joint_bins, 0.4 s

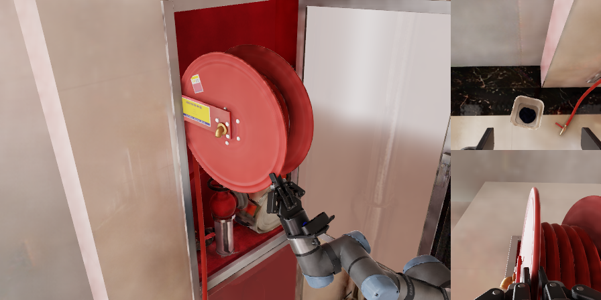R joints -25 -52 -96 -140 -64 -243, 330 -182 1543, 51 6 86, -1 -100 7, 11. L joints -45 -52 -112 -87 71 43, 366 344 1039, 45 -1 -89, -2 -100 0, 87. Camera -286 477 2069, 70 -56 -44, -64 -77 -4

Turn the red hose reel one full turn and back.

104 125 109 142 118 152 72 128 128 128 128 128 128 255
